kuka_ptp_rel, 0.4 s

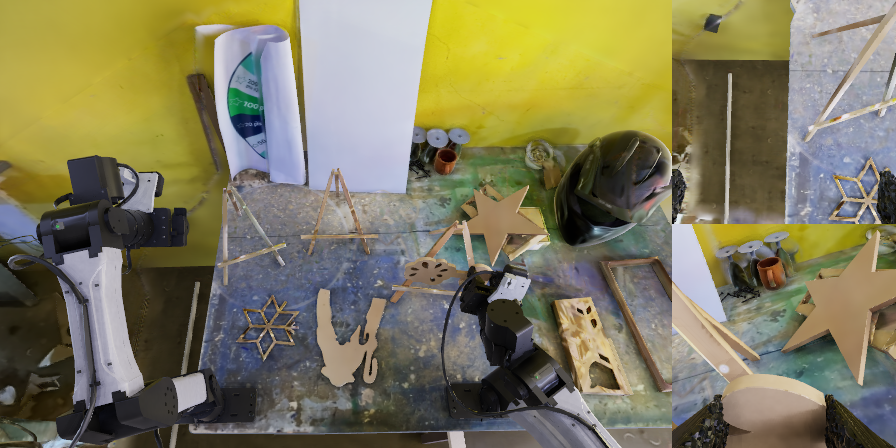R joints 31 16 15 -20 33 27, 231 -284 164, 95 -9 -31, -17 -95 -25, 48. L joints 13 76 99 -83 7 11, 276 358 312, 50 1 -87, 0 -100 -1, 94. Camera -101 25 955, 51 0 -86, -2 -100 -1

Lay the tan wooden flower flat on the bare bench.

R: PTP_REL {A1 -2.59, A2 3.05, A3 8.41, A4 -20.35, A5 -5.50, A6 8.92}
R: GRIP(34.5)
